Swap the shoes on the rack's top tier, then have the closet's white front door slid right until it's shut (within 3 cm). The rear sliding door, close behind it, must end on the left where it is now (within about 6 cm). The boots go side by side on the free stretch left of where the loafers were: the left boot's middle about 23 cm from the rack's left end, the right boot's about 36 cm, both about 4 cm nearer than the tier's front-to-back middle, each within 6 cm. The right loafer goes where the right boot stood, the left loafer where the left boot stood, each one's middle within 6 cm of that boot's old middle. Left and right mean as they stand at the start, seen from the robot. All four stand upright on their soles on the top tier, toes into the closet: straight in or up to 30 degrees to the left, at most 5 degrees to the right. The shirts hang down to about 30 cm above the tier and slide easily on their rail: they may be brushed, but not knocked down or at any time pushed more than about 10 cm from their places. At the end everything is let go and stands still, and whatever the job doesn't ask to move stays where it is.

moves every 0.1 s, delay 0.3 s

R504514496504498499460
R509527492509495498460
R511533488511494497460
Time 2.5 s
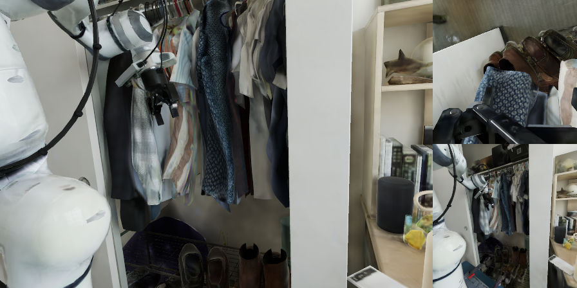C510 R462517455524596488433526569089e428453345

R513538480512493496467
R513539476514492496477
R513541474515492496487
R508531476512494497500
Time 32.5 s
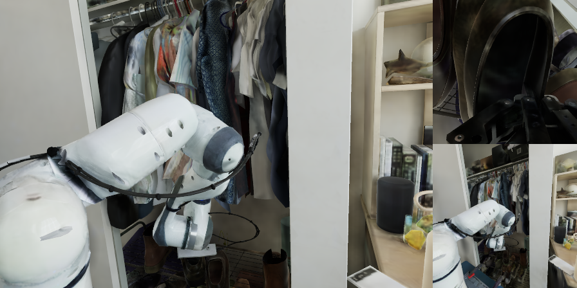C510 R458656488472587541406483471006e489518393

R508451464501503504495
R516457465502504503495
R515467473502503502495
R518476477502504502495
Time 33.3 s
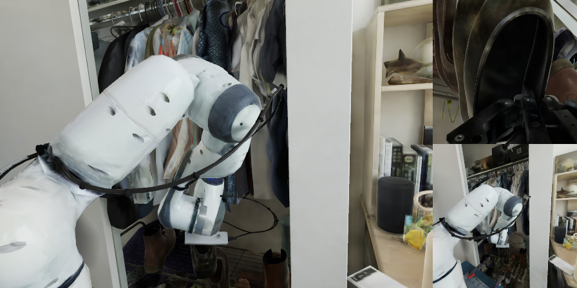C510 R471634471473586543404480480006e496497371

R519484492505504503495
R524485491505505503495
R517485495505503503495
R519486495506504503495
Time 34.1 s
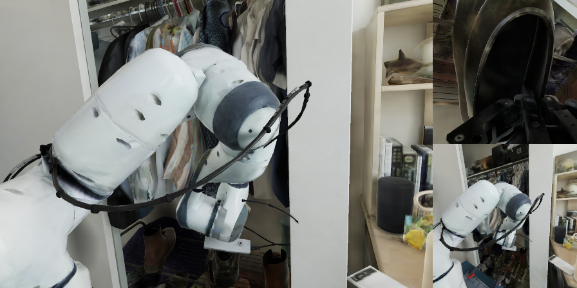C510 R492633459478587544403477496006e502497354

R521501519506504503495
R518509534507503503495
R510516548507501502495
R505523555506500502495
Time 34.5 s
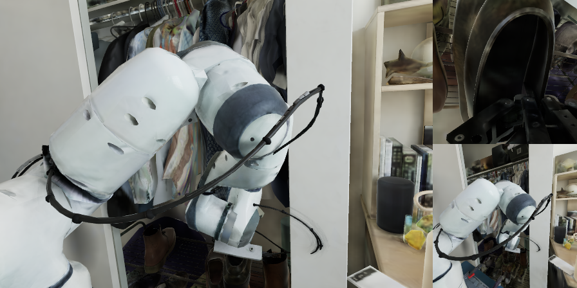C510 R502633453480587546403475505006e504498347

R501523553505499501495
R500526553505499501495
R501528552505499501495
R502523544505499501495
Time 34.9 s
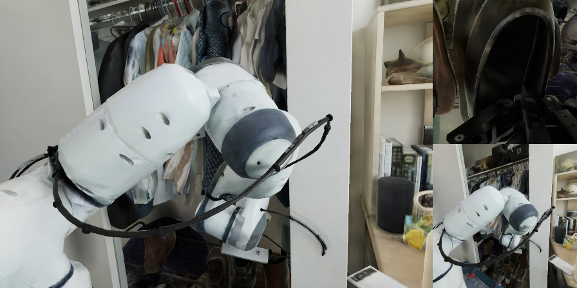C510 R508639459480586547404474508006e507506349

R502526537505499500495
R501528531505499500495
R500532525505499500495
R498532521505499500495
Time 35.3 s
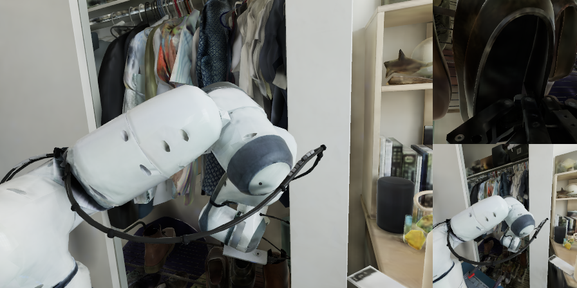C510 R509647468479586547404473507006e508515358

R496525519505500500495
R496520517505500500495
R496515516506500500495
R497512516506500500495
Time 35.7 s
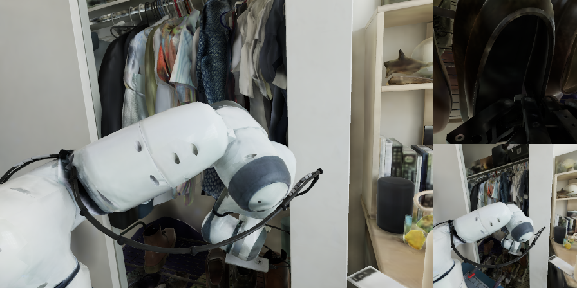C510 R510657471479586546404473507006e509523362

R497509515506500500495
R496507513506500500495
R495505512506499499495
R495504509506500500495
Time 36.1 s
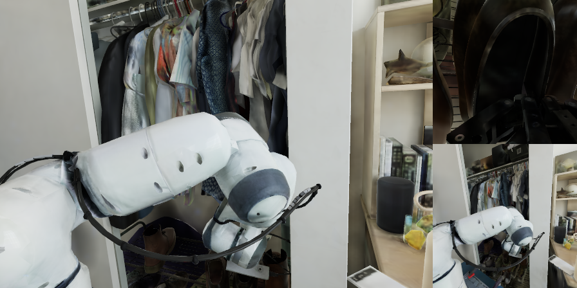C510 R510662471479587545404473507006e509528363

R495505508506500500495
R495507506506500500495
R495506506505500500495
R495505506505500500495
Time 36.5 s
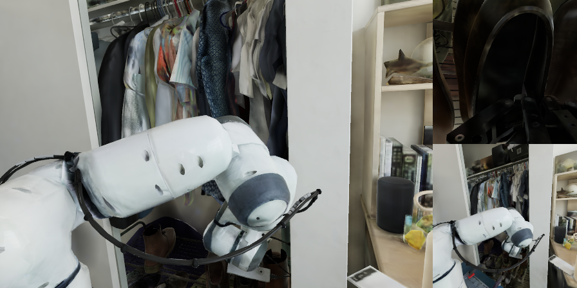C510 R510664470479586546404473507006e509530363

R495505507505500500495
R495505507505500500495
R495505507505501500495
R495505507505501500495
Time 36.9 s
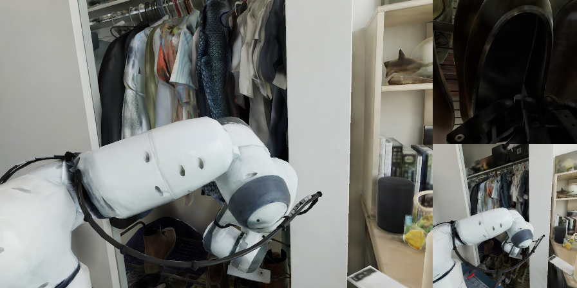C510 R510665470479586546404473506006e510530362

R495504507504501500495
R495503507504500500495
R495503507503500500495
R495503507503500500495
R495503507503500500495
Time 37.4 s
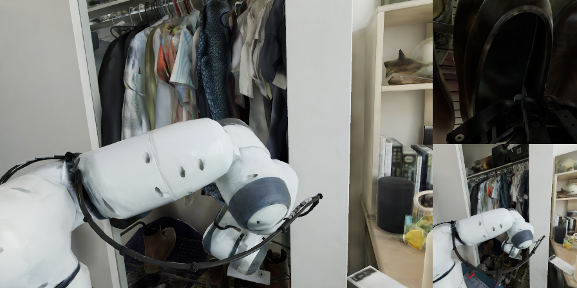C510 R510665470479586547404473506006e510531362

R495503507503500500495
R495503508503500500495
R495503508503500500495
R497503505503500500495
R499503503503500500495
R500503501503500500495
R500503501503500500495
R500503501503500501495
R500503501503500501495
R500503501503500501495
R500502501
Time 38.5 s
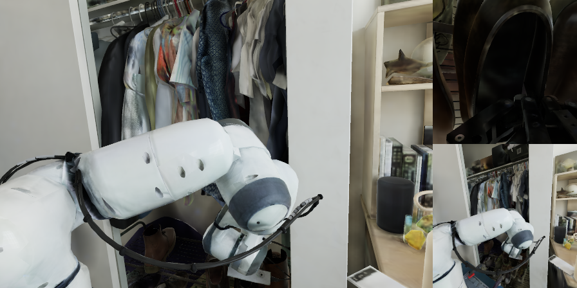C510 R510665470479585548404473506006e510531362

R500502502
R500502502
R500502502
R500501502
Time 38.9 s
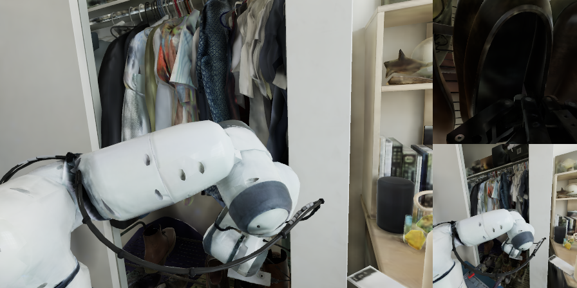C510 R510665470479585548404473506006e510532361

R499501503
R499501503
R499501503
R499501503
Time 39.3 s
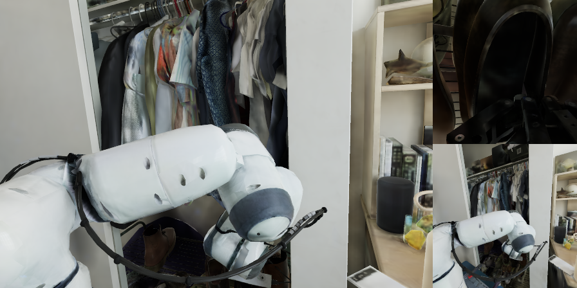C510 R511666469478584550404472505006e511534359

R499501503500500499528
R499501503500500499528
R499501503500500499527
R497499502500500500517
R498498500500500500508
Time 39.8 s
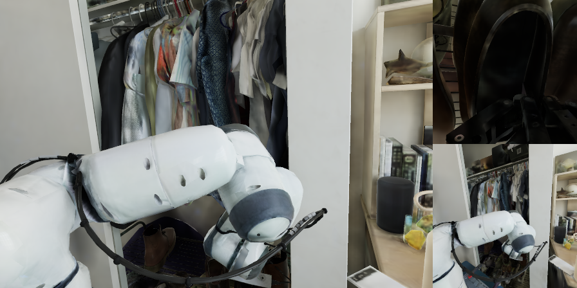C510 R511666469478584550404472505012e511534359

R500498499
R500498499
R500498499
R500498499
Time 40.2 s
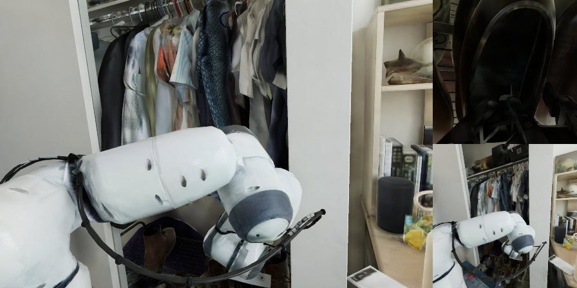C510 R510666470478584550404473505034e510535360

R500498499
R500498499
R500498498
R500482490
R500465481
R496446475498503497500
R491431470497504495500
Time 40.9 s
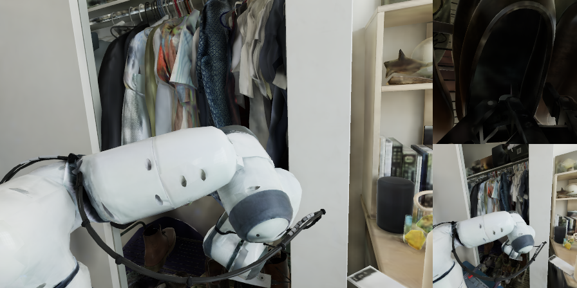C510 R510666470479584550404473505034e510533360

R480422469495507491500
R472420469492510487500
R474440473491508490500
R482444475491509489500
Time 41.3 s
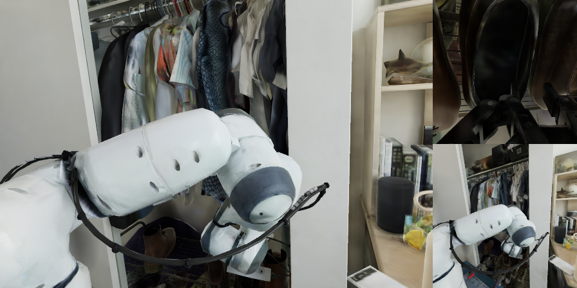C510 R512654468484583554403475509034e509523360

R492447475491510489500
R508458466491511489500
R517466462491512490500
R527478461491510492500
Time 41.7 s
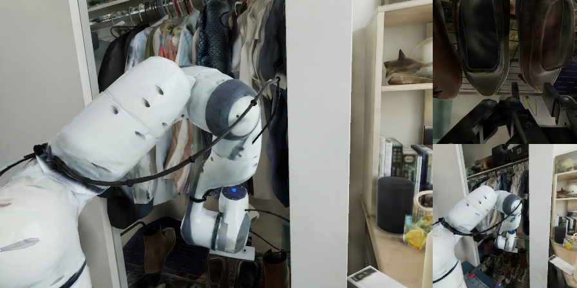C510 R506637465498586552402487517034e494497373

R532489461492509494500
R531499464492507495500
R524505468493506497500
R517508474493504498500
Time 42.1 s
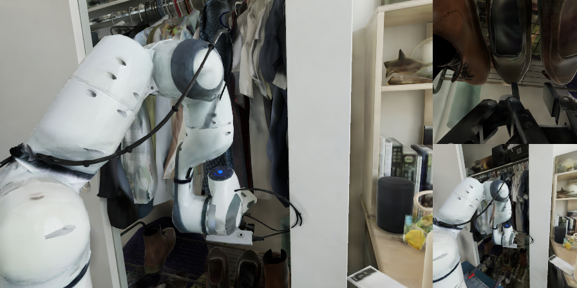C510 R514626460513587547404500527034e479483379

R512508479494503499500
R510508482494502499500
R508508484494501500500
R507508485494500500500
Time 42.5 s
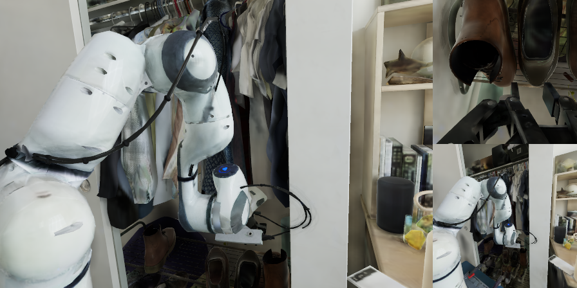C510 R524624453521588543406506534034e477481379

R506508486494500500500
R506509486494500500500
R506509487494500500500
R505510487494500500500
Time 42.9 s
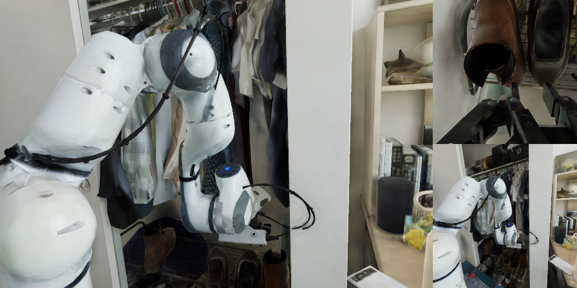C510 R528624451523588542407508536034e477481380

R502510488494500501500
R499511489494500501500
R497511490494499501500
R496511491494499501500
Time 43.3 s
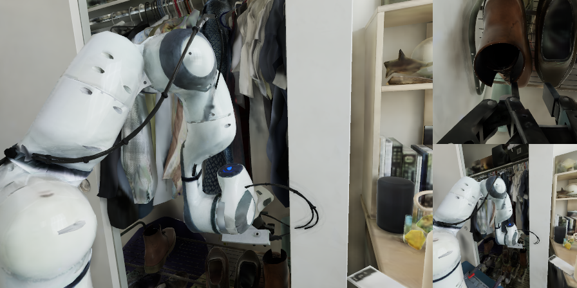C510 R530624450525588541408509537034e477481379

R496511491495499502500
R496511490495499502500
R496510491495499502500
R497507494497499501500
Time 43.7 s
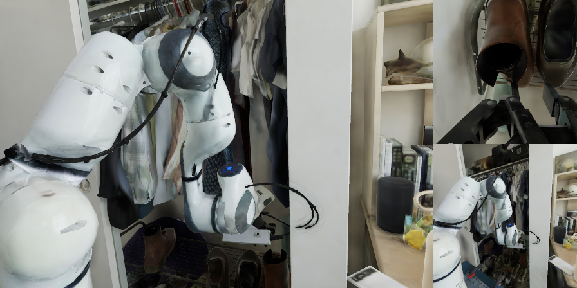C510 R531624449526588540408510537034e476481380

R497504497
R497502499
R497502499
R498502499
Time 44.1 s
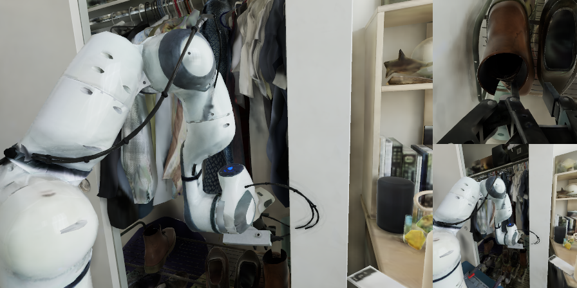C510 R531626447525590537407511536034e476481380

R499501499
hold
hold
hold
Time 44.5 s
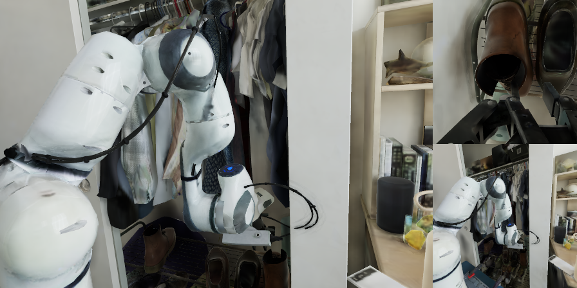C510 R530626447524590536407511536034e476481380

hold
R502513507500500500509
R505525514500500500509
R508534519500500500507
R511537524
R511529522
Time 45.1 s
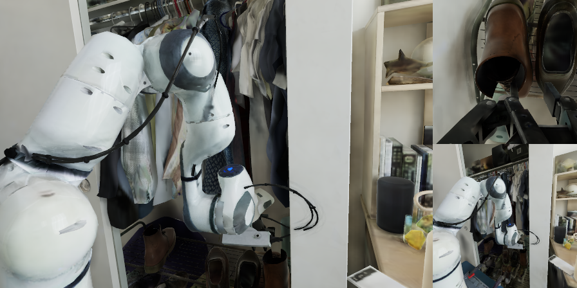C510 R530627447524590536407510536036e476481380

R512526521
R512522519
R512520518
R510515516
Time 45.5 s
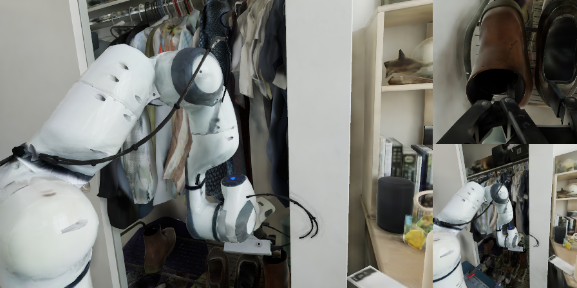C510 R531636450523591535407509536043e480488385

R509513515
R508512514
R507511514
R507511513
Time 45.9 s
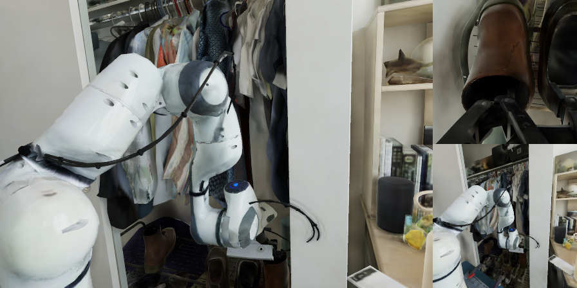C510 R532641452523591535407509536043e482494387

R507511513
R507511513
R507510512
R506507511
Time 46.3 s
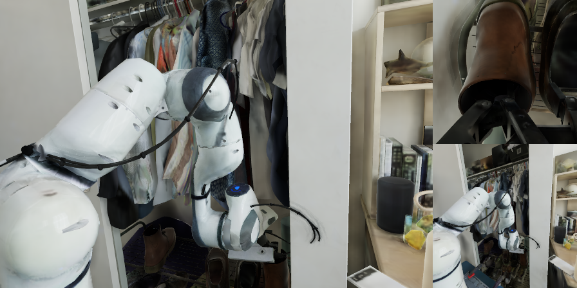C510 R533644453523591535407509536043e483496389

R505505510
R504503509
R504501509
R504501509
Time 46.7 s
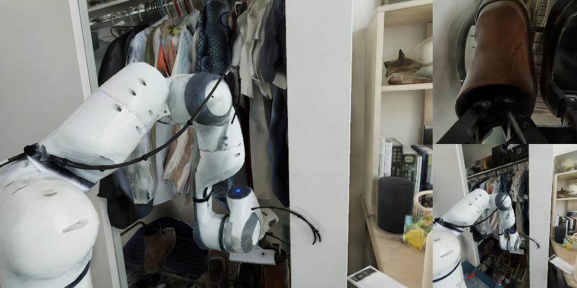C510 R534646454523591535407509536043e483499390

R504501508
R503502507
R502502504
R502502501
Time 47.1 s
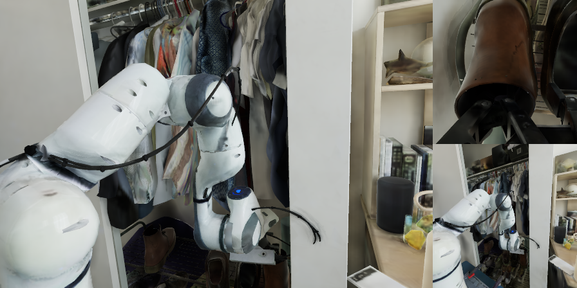C510 R534646455523591536407510536043e484499390

R502500499
R502499498
R501499499
hold
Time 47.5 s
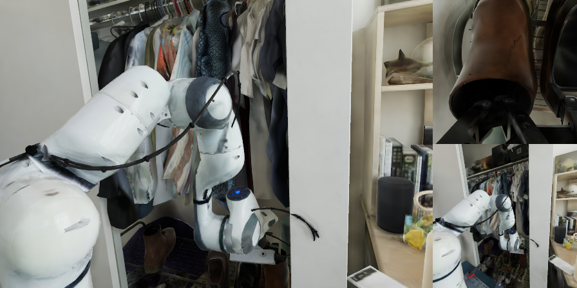C510 R534647457524590536407510536043e483500391

hold
hold
hold
hold
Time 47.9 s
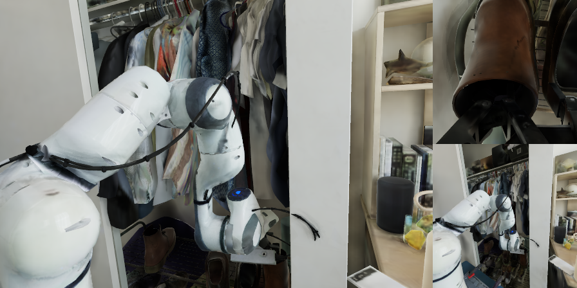C510 R535647457524590536407511536043e483501391

R500499499500501500460
R500499499500500500460
R500499499500500500460
R499499499500500500470
R499499499500500500480
R499499499500500500490
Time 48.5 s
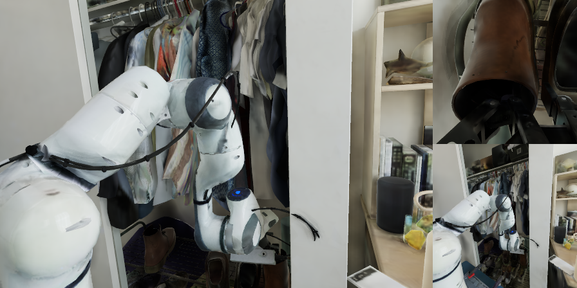C510 R535647457524590536407511536025e483501391

R500499499500500500492
R500499499500500500492
R500499499500500500492
hold
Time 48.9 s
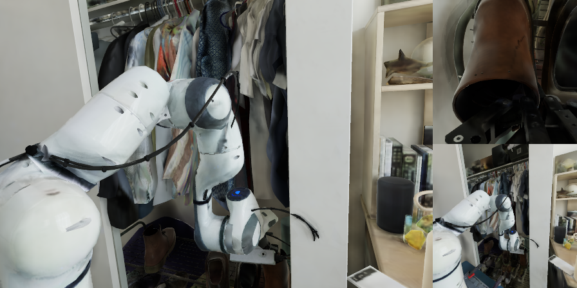C510 R535647457524590536407511536009e483501391

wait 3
R502482501500503501492
R503466504499505501492
R501449496499506501492
R498434489499505500492
R492419475499503500492
R491432475
